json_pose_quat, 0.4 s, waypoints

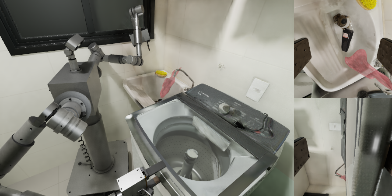R 344 -512 102, 93 36 6, 6 2 -100, 78. L 394 421 289, 30 2 -95, 95 0 30, 78. Camera 248 -797 645, 11 82 -56, 99 -14 0
{"right": {"position": [0.344, -0.512, 0.102], "rotation": [0.600, -0.565, 0.386, -0.413], "gripper": 0.078}, "left": {"position": [0.394, 0.421, 0.289], "rotation": [0.101, 0.699, 0.699, 0.113], "gripper": 0.078}}

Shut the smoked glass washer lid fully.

{"right": {"position": [0.332, -0.512, 0.106], "rotation": [0.603, -0.566, 0.384, -0.411]}}
